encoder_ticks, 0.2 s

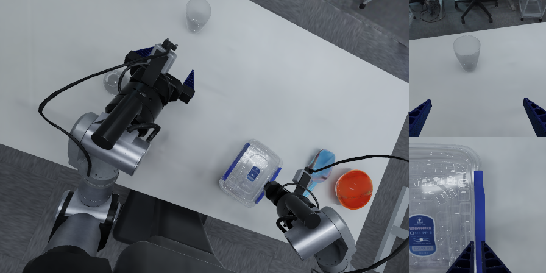R joints -15 -51 31 -139 -38 101 -19, 239 -228 108, 20 -5 -98, -23 -97 0, 10. L joints -9 9 7 -139 14 83 92, 445 221 257, 83 -11 -55, -14 -99 0, 103. Camera 278 172 852, 4 -16 -99, 39 -91 16
1875,1463,2402,472,1621,3198,1834,10,1950,2149,2133,470,2207,2989,3090,103

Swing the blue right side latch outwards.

1875,1462,2403,472,1621,3197,1835,10,1950,2149,2133,470,2207,2989,3090,103
